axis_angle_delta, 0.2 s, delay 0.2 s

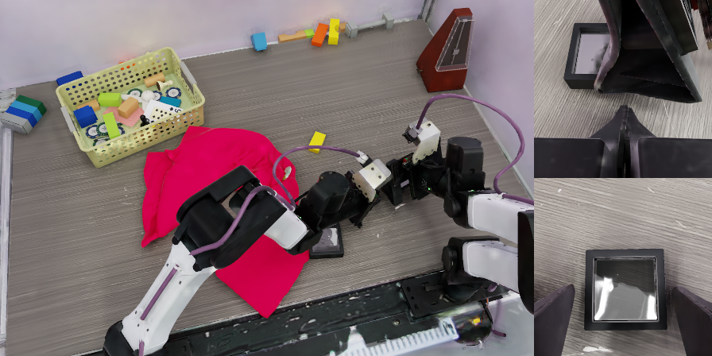R 256 -291 37, 81 26 -52, 30 -95 -2, 84. L 221 -232 27, 28 -92 -25, -96 -30 1, 0. Camera -232 131 943, 52 -14 -84, -26 -97 0

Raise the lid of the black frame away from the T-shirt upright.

right position: 0.5 0.0 -0.3; rotation: -0.26 -0.95 0.20 2.2; gripper: 8.4
left position: 0.5 -1.1 -0.8; rotation: -0.53 -0.15 0.84 0.6
